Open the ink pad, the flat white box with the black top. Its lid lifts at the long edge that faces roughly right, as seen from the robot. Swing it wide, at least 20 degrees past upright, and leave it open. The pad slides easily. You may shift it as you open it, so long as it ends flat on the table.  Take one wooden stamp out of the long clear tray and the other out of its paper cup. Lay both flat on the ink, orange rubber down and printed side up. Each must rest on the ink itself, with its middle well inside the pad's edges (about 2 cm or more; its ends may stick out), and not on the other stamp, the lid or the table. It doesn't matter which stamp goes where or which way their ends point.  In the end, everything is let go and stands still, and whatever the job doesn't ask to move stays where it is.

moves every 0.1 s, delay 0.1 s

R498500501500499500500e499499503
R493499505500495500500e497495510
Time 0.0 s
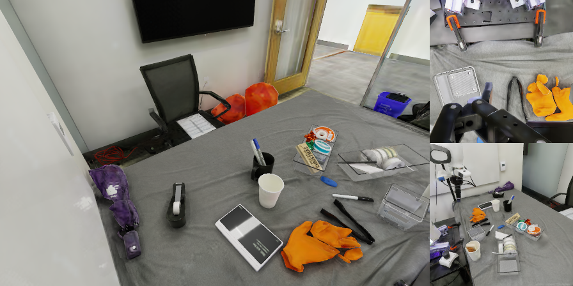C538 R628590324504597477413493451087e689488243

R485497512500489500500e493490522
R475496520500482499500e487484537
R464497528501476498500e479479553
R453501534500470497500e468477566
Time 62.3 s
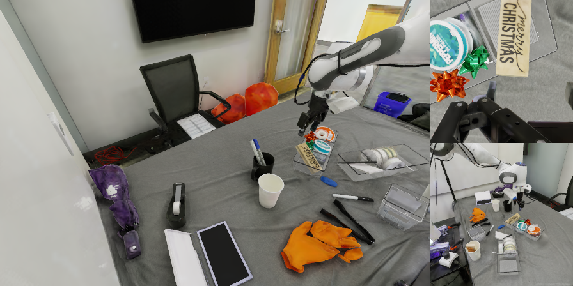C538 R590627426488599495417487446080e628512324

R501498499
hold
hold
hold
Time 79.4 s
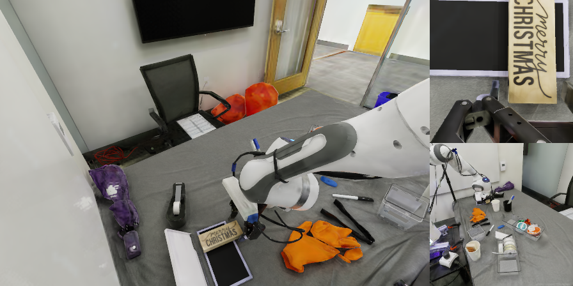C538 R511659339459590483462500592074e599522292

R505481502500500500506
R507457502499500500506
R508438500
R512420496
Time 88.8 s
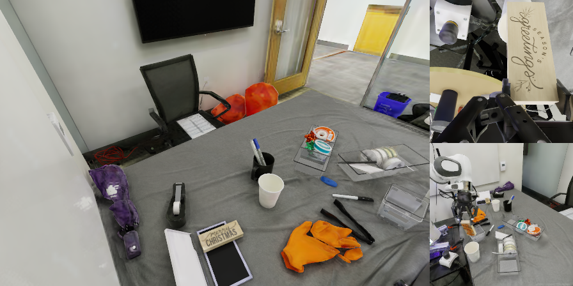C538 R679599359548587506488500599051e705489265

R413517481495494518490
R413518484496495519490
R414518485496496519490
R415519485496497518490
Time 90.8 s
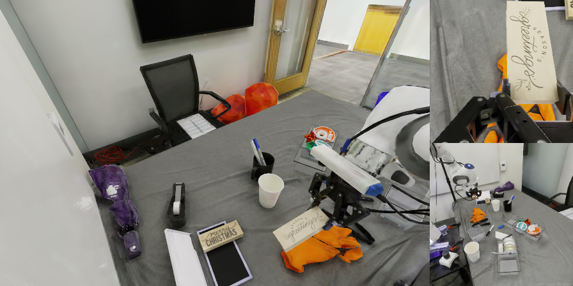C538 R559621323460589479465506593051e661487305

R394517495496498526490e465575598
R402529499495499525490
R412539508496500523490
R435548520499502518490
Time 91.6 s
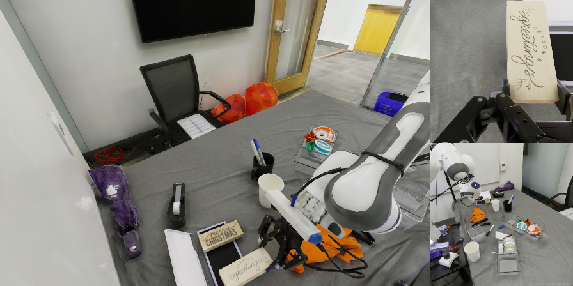C538 R526648309440572465458508590051e642526342

R477507540509505507490
R478495541509505506490
R480488541510504505490
R481484541510504505490
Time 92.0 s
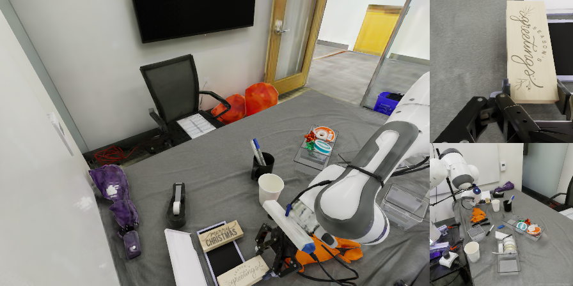C538 R524656309439571464459510590051e640537346

R483483541511504505490
R484483540510504505490
R485483540510504505490
R487485534508503504490
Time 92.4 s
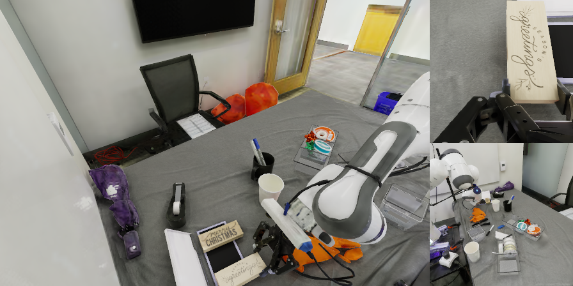C538 R522655313436570468460505592051e640537346

R493488522506501502490
R498491512503500501490
R501494504
R503497499
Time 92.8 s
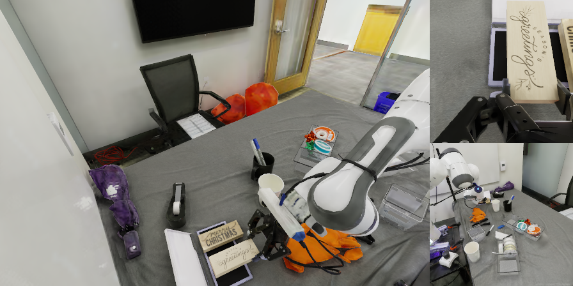C538 R519652319434570473461500592051e640536345

R503499497
R503500495
R503500495
R502500497
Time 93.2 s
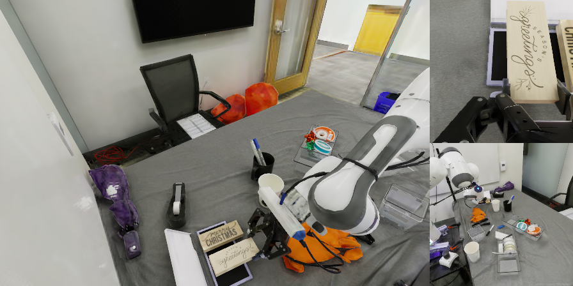C538 R519652319434571473461499592051e640536345

R501499498
R501499500
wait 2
R500503500
R500508500
R500513500
R500517500
R499520500
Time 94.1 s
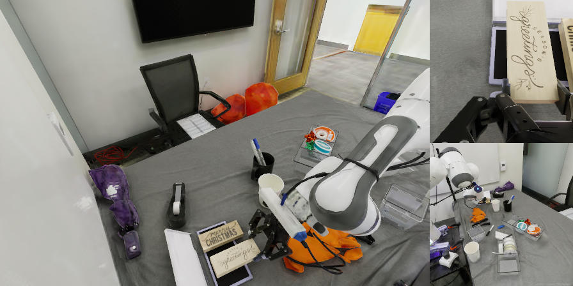C538 R520653319435571473461499592051e640536345

R498521499
R496518500
R494514501
R493511502
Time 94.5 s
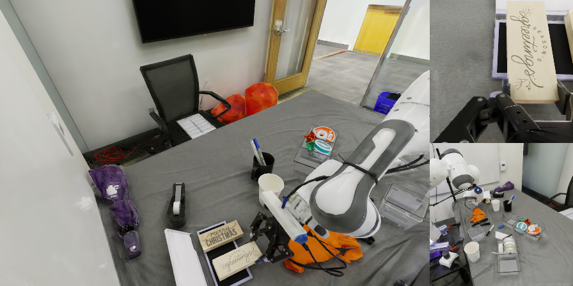C538 R522655318436571472461501592051e640537346

R493510503
R493510503
R493510503
R494509502
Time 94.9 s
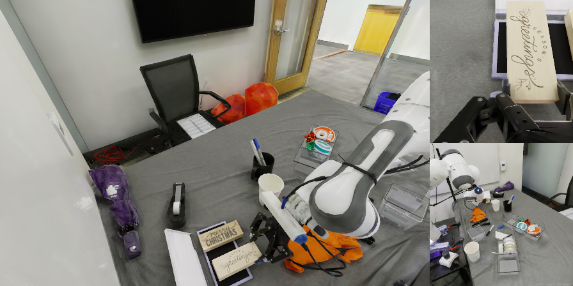C538 R521656319435571472461501592051e640538346

R495508501
R496505500
R497502500
hold
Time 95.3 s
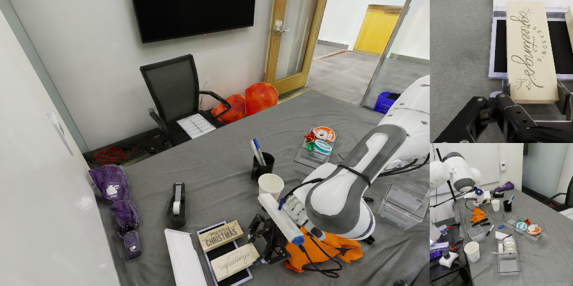C538 R520659319435570471461501592051e639541347

R500498501
R502498501
R502498501
R503498501
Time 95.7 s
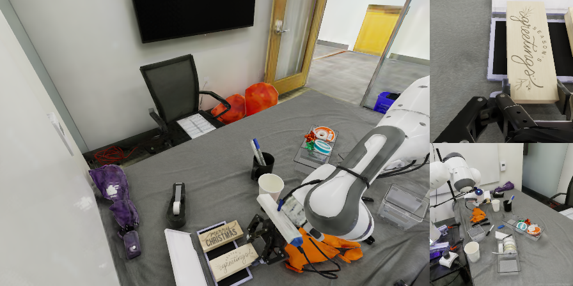C538 R519659319434570472461500592051e639542347

R503498500
R503498500
R503498500
R503498500
R503498500
R503498500
R503499499
R503499499
R502500499
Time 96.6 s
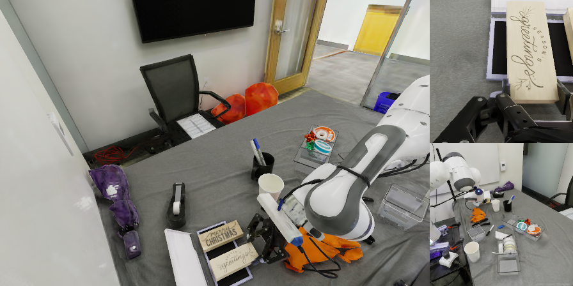C538 R520658319435570473461499592051e639541346

hold
hold
R500500500500501500520
R500500500500501500520
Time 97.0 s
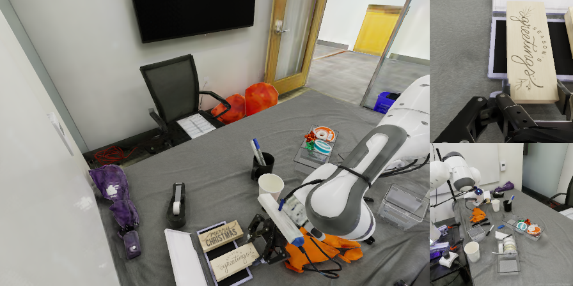C538 R520658319435571472461499592051e639541346

R500500500500501500520
R499500500500501500514
hold
hold
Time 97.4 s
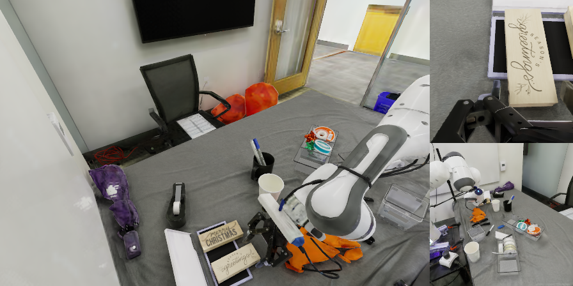C538 R520658319435571473461499592071e639541346

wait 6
R504490501
R508481503
R510459504
R513440505
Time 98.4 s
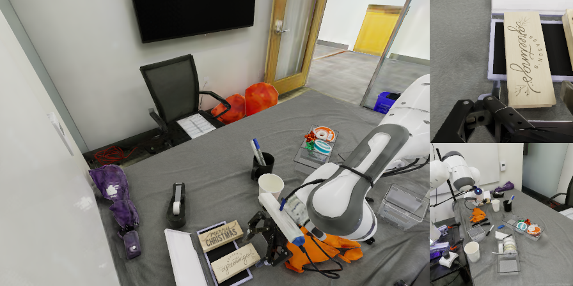C538 R520655319434570474462499592071e641537346

R513430503
R514429500499498498500
R514440498499498497500
R514451498500498496500
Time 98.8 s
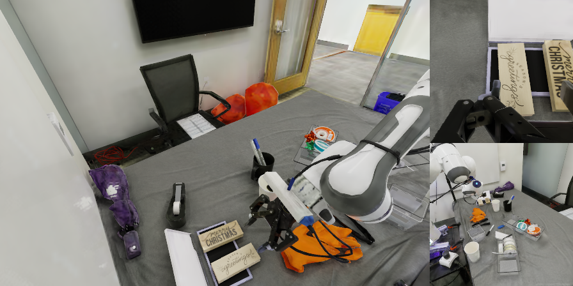C538 R520634321432568474463498593071e646524342

R513466498500498496500
R511477498499498497500
R509488498499498498500
R508495499
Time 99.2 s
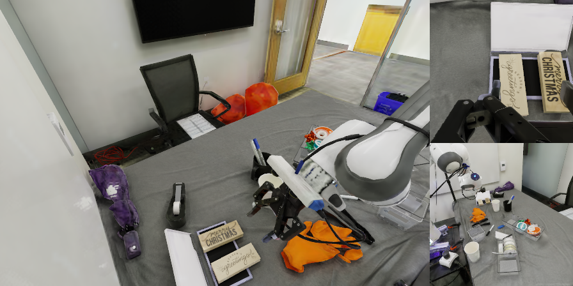C538 R521625321433570475462498593071e649514337

R506499499
R505500499
R503499499
R503499499
